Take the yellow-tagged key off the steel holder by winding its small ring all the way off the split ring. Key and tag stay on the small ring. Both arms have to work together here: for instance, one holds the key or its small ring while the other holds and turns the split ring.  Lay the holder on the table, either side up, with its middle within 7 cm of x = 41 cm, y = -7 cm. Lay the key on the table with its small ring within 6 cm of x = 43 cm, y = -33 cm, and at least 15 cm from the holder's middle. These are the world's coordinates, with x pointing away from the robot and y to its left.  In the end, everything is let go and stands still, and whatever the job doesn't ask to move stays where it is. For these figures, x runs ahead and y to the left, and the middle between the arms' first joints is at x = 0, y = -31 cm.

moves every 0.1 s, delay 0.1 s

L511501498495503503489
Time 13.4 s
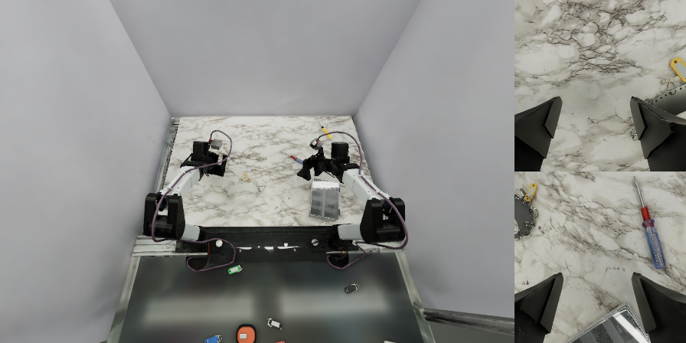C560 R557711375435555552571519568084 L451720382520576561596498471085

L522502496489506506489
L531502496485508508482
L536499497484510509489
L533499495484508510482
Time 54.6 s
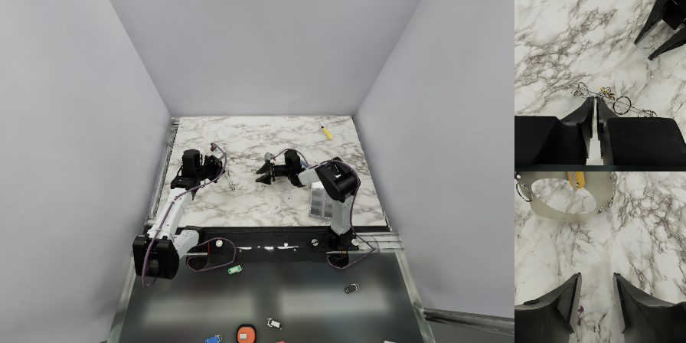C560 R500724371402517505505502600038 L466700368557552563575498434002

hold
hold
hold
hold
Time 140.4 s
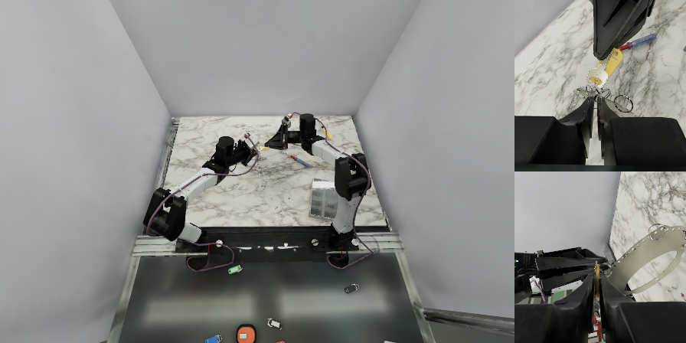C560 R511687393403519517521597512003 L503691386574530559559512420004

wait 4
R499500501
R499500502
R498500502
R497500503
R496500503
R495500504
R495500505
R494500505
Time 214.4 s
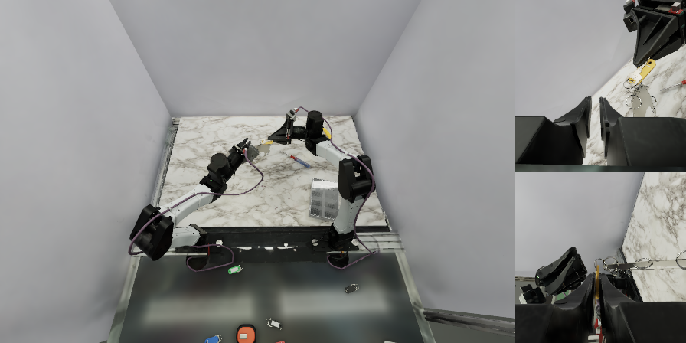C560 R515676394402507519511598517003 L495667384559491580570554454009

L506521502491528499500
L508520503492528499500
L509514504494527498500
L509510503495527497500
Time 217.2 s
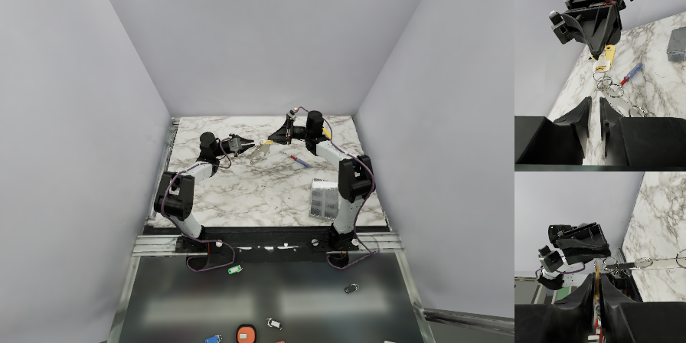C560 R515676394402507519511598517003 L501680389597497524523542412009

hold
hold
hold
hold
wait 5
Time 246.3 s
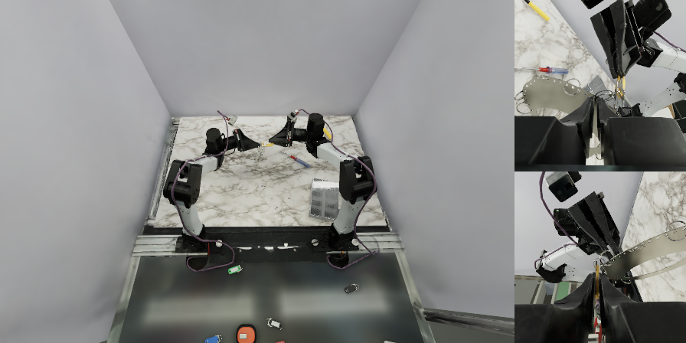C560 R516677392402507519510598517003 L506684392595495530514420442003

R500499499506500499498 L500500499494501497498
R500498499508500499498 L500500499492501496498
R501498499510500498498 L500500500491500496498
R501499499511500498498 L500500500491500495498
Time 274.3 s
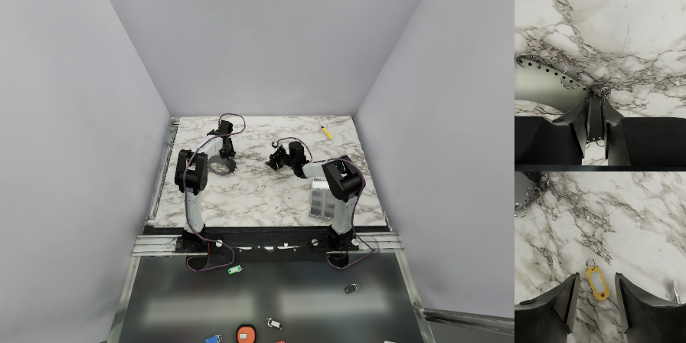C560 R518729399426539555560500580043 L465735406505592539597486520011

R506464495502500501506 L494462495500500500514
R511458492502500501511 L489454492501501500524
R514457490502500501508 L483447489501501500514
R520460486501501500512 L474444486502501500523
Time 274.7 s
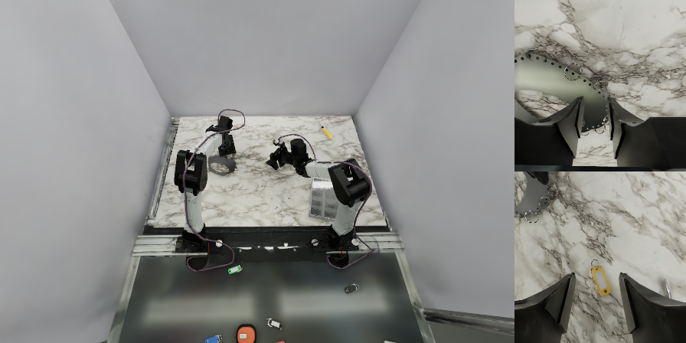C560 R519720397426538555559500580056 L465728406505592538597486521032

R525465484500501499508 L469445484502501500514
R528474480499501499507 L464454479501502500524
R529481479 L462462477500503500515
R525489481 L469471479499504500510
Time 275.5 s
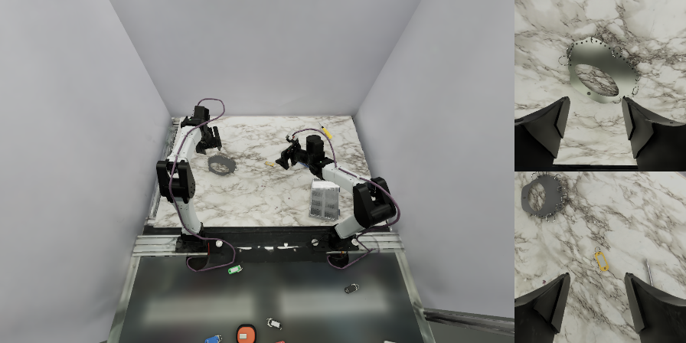C560 R530703388426536556561501579067 L444708399503592540596486524064

R518496487 L474491477500505500500
R515500487 L481496479499505499500
R513501489 L485498481499505499500
R510501492 L490498485499504499500
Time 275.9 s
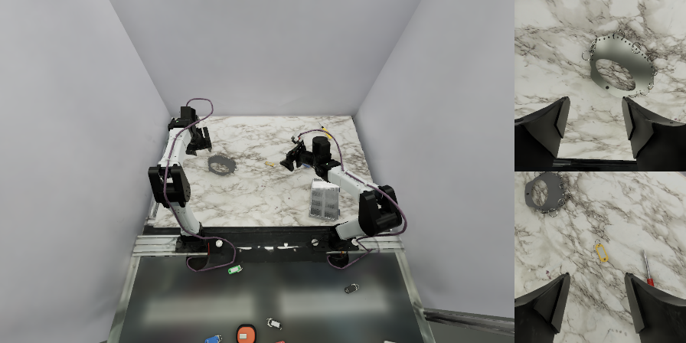C560 R535701385426536556561501579067 L435705395503592540596487524064

R509500494 L492498486499504499500
R509501495 L494497487500504499500
R509501495 L494497486500504499500
R509501494 L493497486500503499500
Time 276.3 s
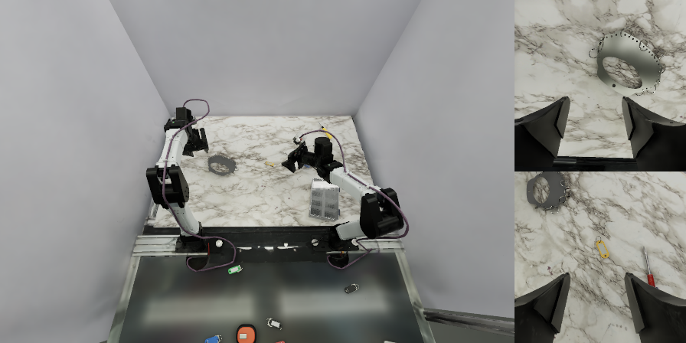C560 R536701383426537556560502580067 L432706394503592539596487523064

R509500494 L493497487500503499500
R509500495 L493497487500503499500
R508500496 L495498487500503499500
R506501497 L498498488500503499500
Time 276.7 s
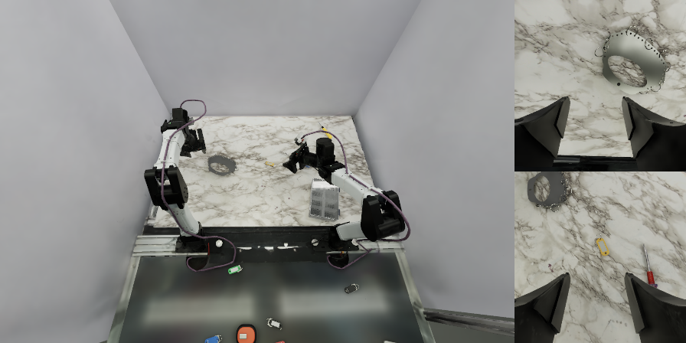C560 R538701382426537556560502580067 L429705393503592540597487523064

R505502497 L501498490500503499500
R505502498 L502498491500503499500
R505502498 L502499491500503499500
R504501499 L502498492
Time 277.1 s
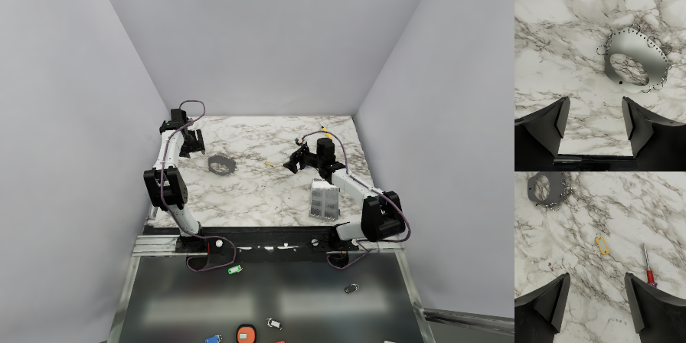C560 R538701382426537556560501580067 L429705392504592539597487522064

R502500499 L501498495
hold
hold
L500502500
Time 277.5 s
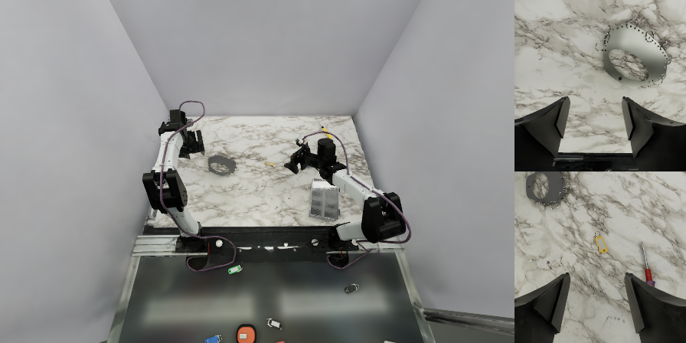C560 R539701381426537556560500580067 L429704390505591540597486520064

L500502501
hold
hold
hold
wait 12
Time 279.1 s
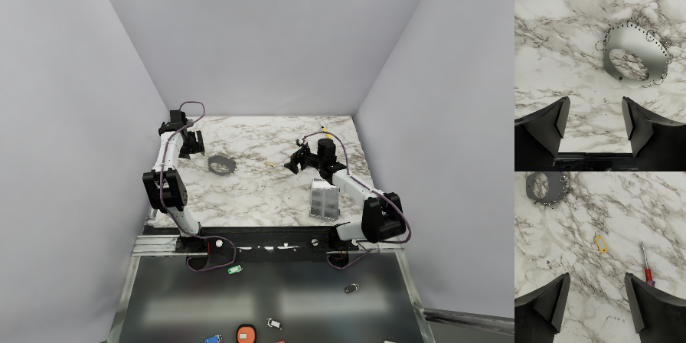C560 R539701381426537556560500580067 L429705390505592539597486520064

hold
hold
hold
hold
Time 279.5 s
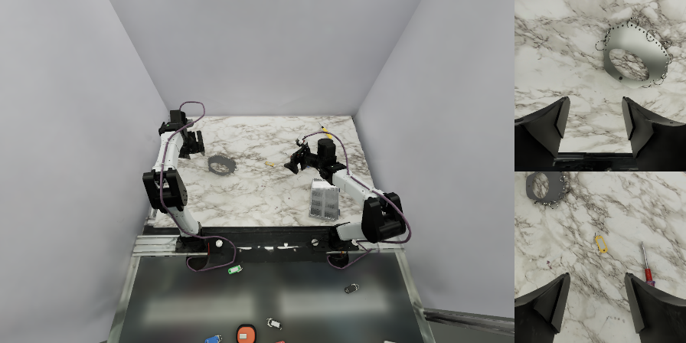C560 R539701381426537556560500580067 L429705390505592539597486520064

done
